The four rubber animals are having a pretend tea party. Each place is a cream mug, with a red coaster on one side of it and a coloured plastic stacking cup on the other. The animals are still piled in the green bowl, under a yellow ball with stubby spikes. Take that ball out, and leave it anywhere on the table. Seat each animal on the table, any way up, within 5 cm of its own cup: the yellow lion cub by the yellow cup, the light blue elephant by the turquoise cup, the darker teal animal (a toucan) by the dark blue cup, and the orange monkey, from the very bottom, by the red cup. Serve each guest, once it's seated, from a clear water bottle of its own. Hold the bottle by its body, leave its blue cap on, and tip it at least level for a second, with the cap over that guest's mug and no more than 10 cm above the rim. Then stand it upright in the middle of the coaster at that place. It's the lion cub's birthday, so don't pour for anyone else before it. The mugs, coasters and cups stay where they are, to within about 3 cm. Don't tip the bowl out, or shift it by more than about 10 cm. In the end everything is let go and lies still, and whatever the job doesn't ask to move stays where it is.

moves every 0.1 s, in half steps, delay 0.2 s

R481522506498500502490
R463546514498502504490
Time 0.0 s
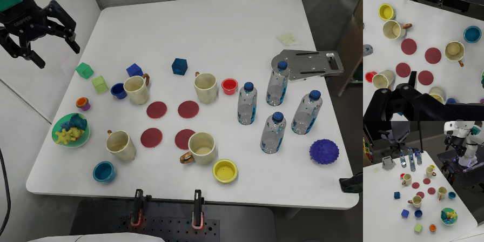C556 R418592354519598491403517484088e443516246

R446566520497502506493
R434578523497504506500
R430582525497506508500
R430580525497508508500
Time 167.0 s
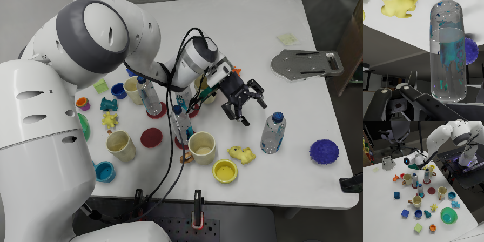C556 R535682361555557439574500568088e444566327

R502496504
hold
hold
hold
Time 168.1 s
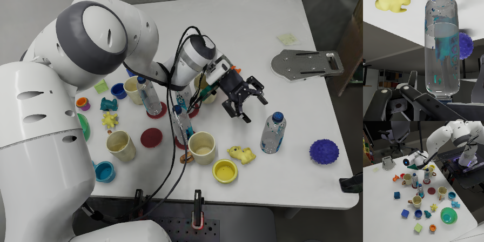C556 R536681363558554439572500569088e443568327

R544546457
R540544462
R533538470
R526532475
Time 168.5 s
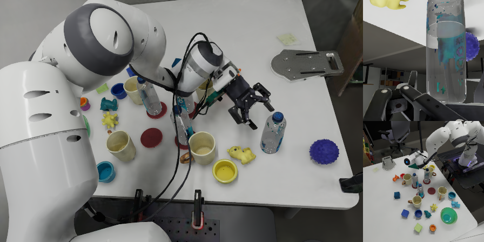C556 R541684357557553438573501568088e445570328

R522528480
R518526482506498501500
R517524486506498501500
R515522486
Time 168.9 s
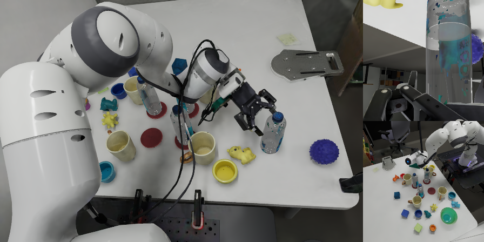C556 R545688353557553437573502568088e447571329

R515522486
R515522486
R515522486
R511518491
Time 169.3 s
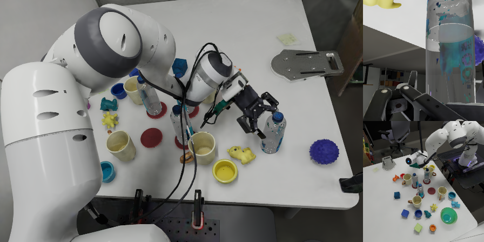C556 R546690351557553437573502568088e447572329

R509514493
R506512497
R504512498
R504512498
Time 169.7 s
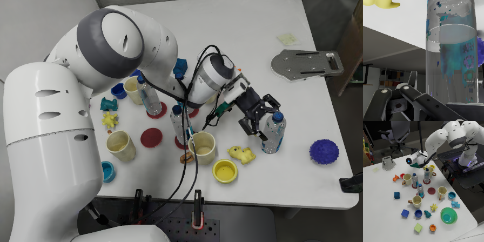C556 R547691350557553437573502568088e448573329

R504512498
R504508496
R502504496
hold
hold
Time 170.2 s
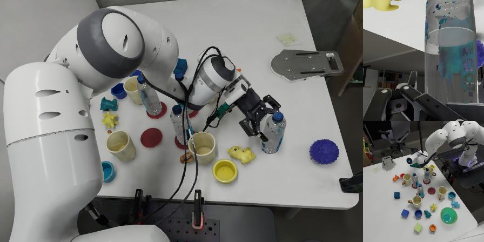C556 R548692350558554439572501569088e448573329

hold
R496498502
R496498500
R496498500
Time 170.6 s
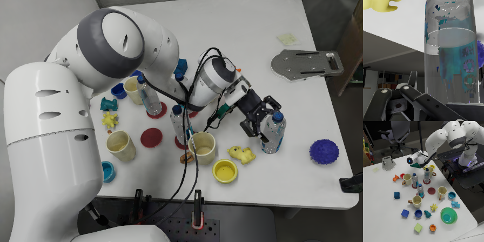C556 R548692350558555439572500569088e448573329

R496498500
R496498500
R496498500
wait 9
R500498500498500500460
R500498500498500500460
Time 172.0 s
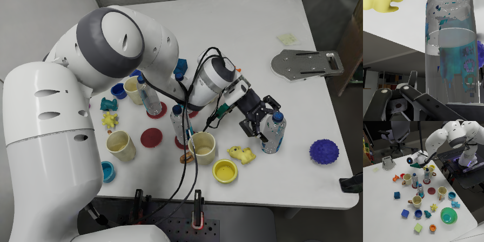C556 R548692350557555439572500569088e448572329

R500498500500500500460
R500498500500500500460
R500498500500500500460
R502500500500500500460
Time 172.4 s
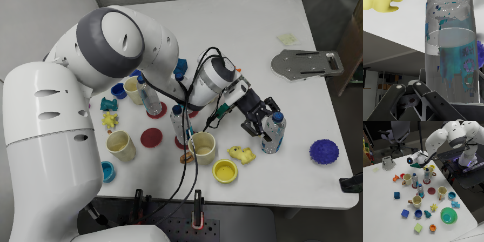C556 R548692350558555440572500569065e448572329

R502500500500500500460
R502500500500500500460
R502482500
R502464500
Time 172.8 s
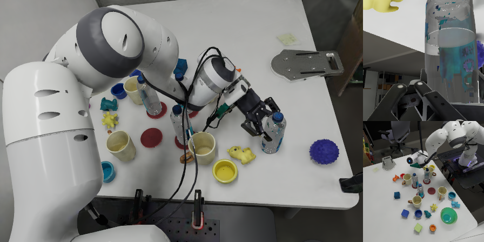C556 R548692350558555440572500569063e448572329

R498442500498500500490
R494426499496498500490
R461404494485490508490
R431390491476482517490
R402384490470474521490
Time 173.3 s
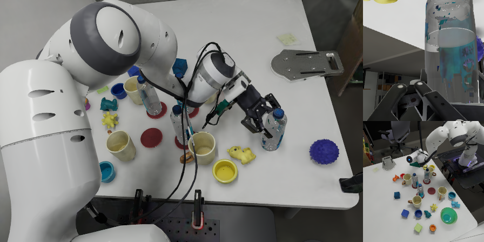C556 R547687351558555440572500569063e447568327

R386384488466470526490
R380386484464468526490
R382390482465468528490
R395406481466470524490
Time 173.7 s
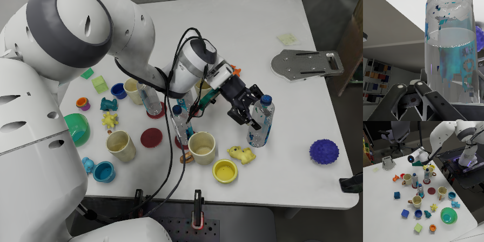C556 R534673352561552440562517577063e440556321

R407420479468472521490
R420434480472474519490
R422444482471474515490
R422448484469474515490
